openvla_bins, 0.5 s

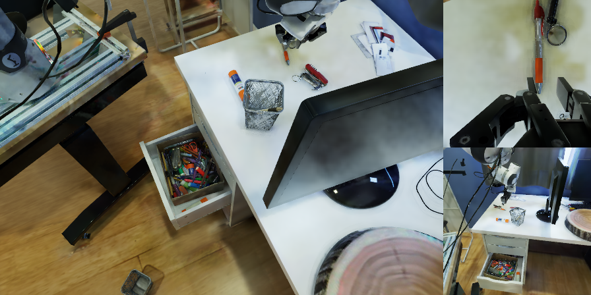R 204 -300 823, -4 13 99, 100 -7 5, 30. Camera 666, 0 -46 -89

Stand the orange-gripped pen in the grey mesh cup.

127 131 155 128 128 126 87
